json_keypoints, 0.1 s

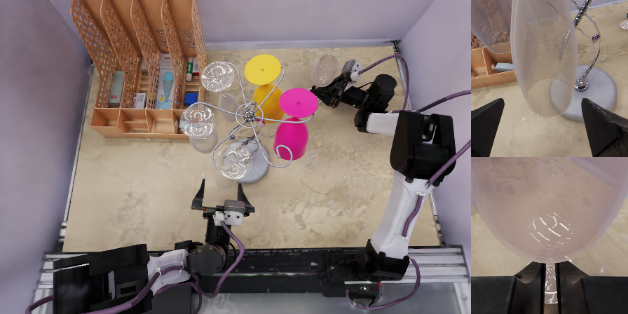R 550 -232 45, 51 86 -7, 86 -51 -1, 9. L 211 73 139, 99 -11 1, -11 -97 -20, 88. Camera 74 32 801, 31 1 -95, -2 -100 -1
{"right": {"points": [488.6, -335.1, 53.7, 537.5, -224.8, 45.4, 562.2, -239.6, 45.1]}, "left": {"points": [92.2, 86.2, 137.8, 205.7, 20.1, 128.3, 217.2, 125.7, 149.7]}}

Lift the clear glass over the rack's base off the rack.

{"right": {"points": [488.5, -335.4, 47.4, 540.6, -227.2, 38.7, 557.8, -237.3, 38.3]}, "left": {"points": [103.3, 74.6, 147.9, 218.1, 10.1, 143.2, 227.5, 117.2, 158.4]}}
